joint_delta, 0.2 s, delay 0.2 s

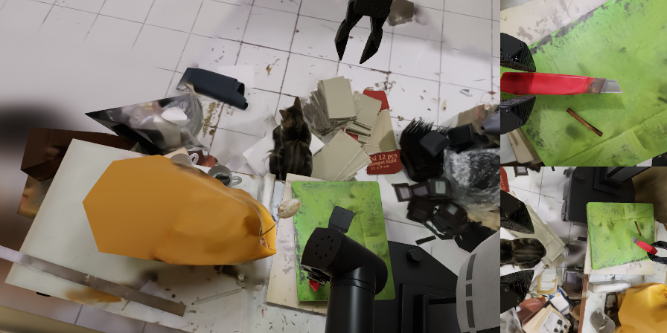R joints 13 -104 14 -63 -49 -44 81, 342 -544 308, 5 48 -87, 99 8 10, 49. L joints 99 171 74 -97 42 68 -38, 319 -35 66, -15 -3 -99, -95 28 14, 32. Camera 481 103 1050, 7 -38 -92, -98 -19 0

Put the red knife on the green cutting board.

R500500500500500500500501 L517512501511499504511468
